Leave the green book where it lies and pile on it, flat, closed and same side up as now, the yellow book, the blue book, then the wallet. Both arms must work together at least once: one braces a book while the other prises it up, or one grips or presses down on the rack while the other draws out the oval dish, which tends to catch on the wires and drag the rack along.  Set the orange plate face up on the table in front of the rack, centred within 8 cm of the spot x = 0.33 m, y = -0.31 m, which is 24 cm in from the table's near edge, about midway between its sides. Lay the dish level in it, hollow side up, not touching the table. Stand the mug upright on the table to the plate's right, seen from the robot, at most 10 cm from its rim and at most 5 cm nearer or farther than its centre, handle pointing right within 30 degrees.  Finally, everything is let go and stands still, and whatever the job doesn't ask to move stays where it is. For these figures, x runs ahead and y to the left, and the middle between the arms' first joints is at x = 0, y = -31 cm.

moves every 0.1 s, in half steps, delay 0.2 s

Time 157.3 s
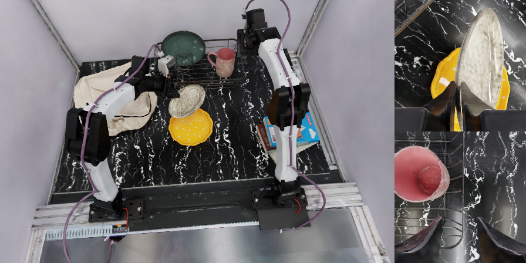C561 R544685448492572569600501510043 L475699400575554537563456436007

R364480553536418512506 L509592439445468458494
R365466560549418512505 L507574465464476468494
R370452563554420513500 L507562487481484475494
R406454550549442512500 L504550503491492484494
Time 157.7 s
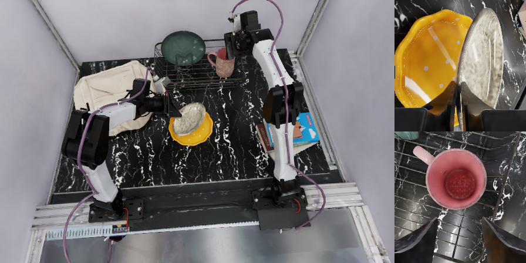C561 R530691450470570565593505537053 L475714388577553534563433460007

R437460538541462511500 L502544502496496489494
R464462523529478506500 L500542498498498491494
R476460515523486505500 L499544494497500493494
R482440517523490505500 L498536489495500495494
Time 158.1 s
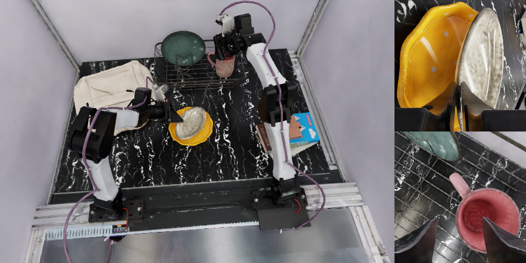C561 R519695456451561562580504560054 L476723389579550536561428467007

R483442515523492505500 L497528487495502495494
R485444513522492505500 L497516487495502497494
R485446513522492505500 L497510487495502497494
R488450508518494504500 L495512485493500496514
